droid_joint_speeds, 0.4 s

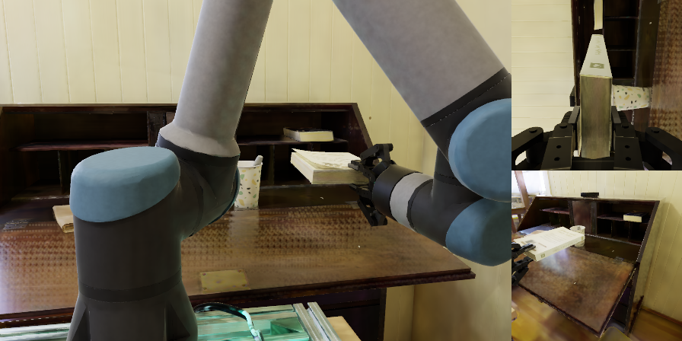R joints -300 -72 125 -50 -36 -92, 179 -356 144, 100 9 3, 3 0 -100, 23. Camera -480 -62 280, 97 -17 -18, -18 -98 0

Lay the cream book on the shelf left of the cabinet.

[0.04, -0.16, -0.03, 0.10, 0.04, 0.09, 1.00]
